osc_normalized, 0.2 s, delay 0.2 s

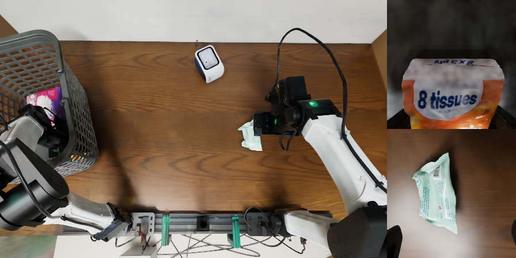R 300 -222 136, 22 1 -98, 2 -100 0, 91. L 239 429 46, -2 -9 -100, 25 -97 8, 52. Camera 63 34 789, 33 -1 -94, 0 -100 1

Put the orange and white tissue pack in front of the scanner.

[0.000, 0.000, 0.000, 0.000, 0.000, 0.000, -0.88, 0.005, 0.044, 0.193, 0.004, -0.005, -0.005, 0.02]
